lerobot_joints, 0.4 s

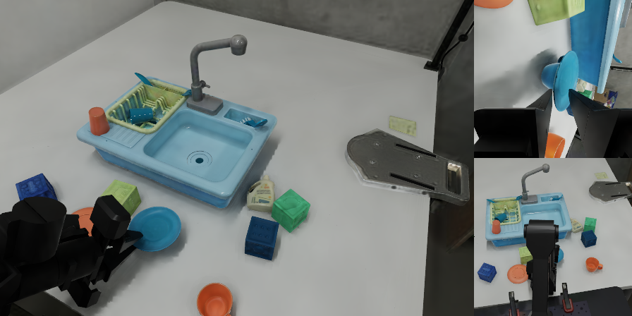R joints -11 131 25 69 5 -85, 367 -90 62, 77 -24 -59, 56 -19 81, 21. Camera 204 -360 569, 62 28 -73, 43 -90 2
{"j1.pos": -11.2, "j2.pos": 131.0, "j3.pos": 25.3, "j4.pos": 69.3, "j5.pos": 5.1, "j6.pos": -85.2, "grip.pos": 25}

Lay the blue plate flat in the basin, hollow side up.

{"j1.pos": -11.2, "j2.pos": 130.9, "j3.pos": 25.2, "j4.pos": 69.3, "j5.pos": 5.0, "j6.pos": -85.2, "grip.pos": 0}
